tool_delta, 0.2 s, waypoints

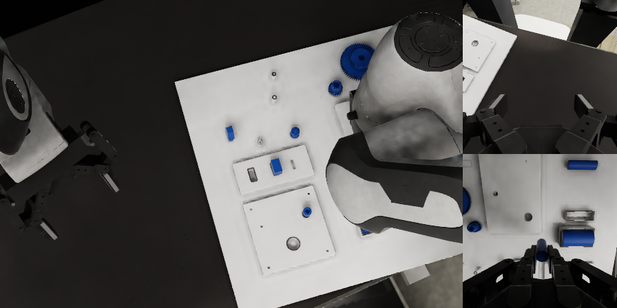R 184 908 294, -1 100 -1, 27 0 -96, 15. L -184 828 193, 30 88 -37, -77 0 -64, 85. Camera 1017, 0 95 30, 100 0 0

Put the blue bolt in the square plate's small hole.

R459531499500499500485 L500500500500500500501
